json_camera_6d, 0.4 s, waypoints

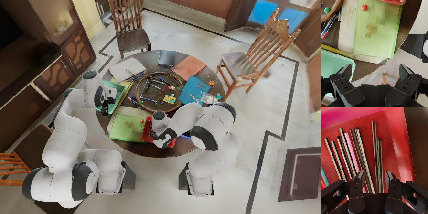R -17 213 1263, -3 50 87, -46 77 -45, 38. L -333 12 1083, 2 51 86, -1 86 -51, 85. Camera 1257, 1 -50 -87
{"right": {"position": [-0.017, 0.213, 1.263], "rotation": [0.890, 0.407, -0.207, -0.456, 0.766, -0.454], "gripper": 0.038}, "left": {"position": [-0.333, 0.012, 1.083], "rotation": [1.000, -0.005, -0.019, -0.006, 0.861, -0.509], "gripper": 0.085}}

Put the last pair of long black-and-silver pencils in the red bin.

{"right": {"position": [-0.011, 0.183, 1.207], "rotation": [0.897, 0.387, -0.213, -0.442, 0.776, -0.450], "gripper": 0.085}, "left": {"position": [-0.333, 0.012, 1.083], "rotation": [1.000, -0.005, -0.019, -0.006, 0.861, -0.509], "gripper": 0.085}}
